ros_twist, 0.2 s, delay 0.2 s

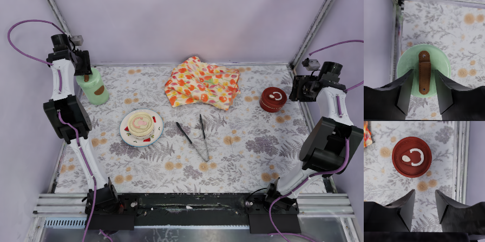R 410 -448 166, 68 1 -73, 0 -100 -1, 39. L 547 470 180, 68 6 -73, 9 -100 0, 39. Camera -176 19 937, 52 2 -86, 0 -100 -2

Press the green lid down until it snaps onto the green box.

right_twist: {linear: {x: 0.000, y: 0.000, z: 0.000}, angular: {x: 0.00, y: 0.00, z: 0.00}}
right_gripper: {position: 0.040}
left_twist: {linear: {x: 0.002, y: 0.000, z: 0.000}, angular: {x: 0.00, y: 0.00, z: 0.00}}
left_gripper: {position: 0.040}
